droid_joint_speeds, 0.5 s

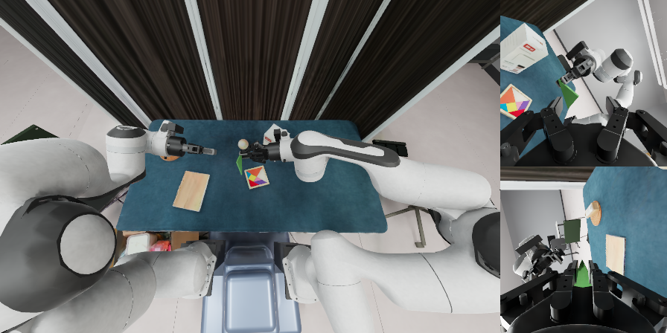R joints -81 59 97 -152 32 162 -55, 423 33 279, 5 94 -34, -15 -33 -93, 17. L joints 3 -4 20 -140 -64 80 32, 397 155 342, -6 -99 -15, -46 -11 88, 68. Camera 104 2 879, 40 1 -92, 3 -100 0

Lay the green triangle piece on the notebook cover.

[-0.03, 0.19, -0.08, 0.12, -0.07, -0.25, -0.13, 1.00, -0.09, -0.03, -0.09, -0.13, -0.27, 0.09, -0.03, 0.20]
